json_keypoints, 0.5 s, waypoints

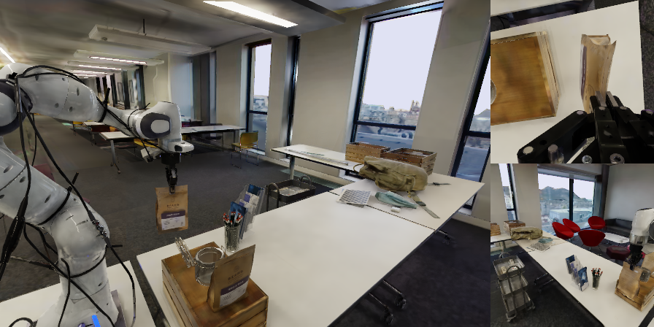R 319 150 358, -1 -1 -100, 17 98 -1, 5. Camera 14 -739 717, 58 77 -26, 80 -59 3
{"arm": {"points": [320.3, 151.6, 478.0, 316.4, 137.9, 358.2, 320.7, 162.3, 357.8]}}

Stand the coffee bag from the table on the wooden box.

{"arm": {"points": [333.3, 22.2, 480.1, 332.4, 8.0, 360.5, 333.4, 28.0, 359.8]}}
